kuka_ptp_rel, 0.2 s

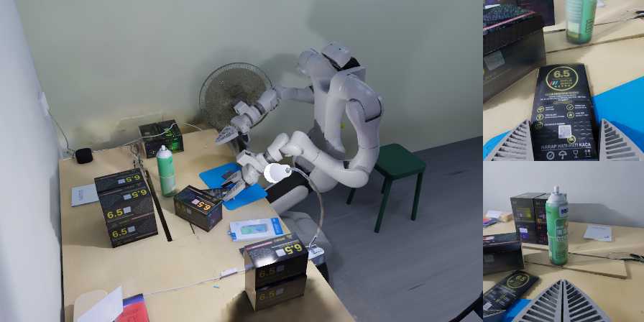R joints -131 -22 13 -160 27 -43 -1, 441 -172 154, 89 27 -37, 30 -95 1, 0. L joints 97 8 26 -139 -36 72 44, 469 17 20, 73 -17 -67, -23 -97 0, 84. Camera 841 1251 1062, -28 -78 -56, -94 34 0

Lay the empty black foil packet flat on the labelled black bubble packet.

L: PTP_REL {A1 0.03, A2 -0.03, A3 -0.01, A4 0.03, A5 -0.02, A6 -0.05, A7 -0.02}
L: GRIP(76.1)
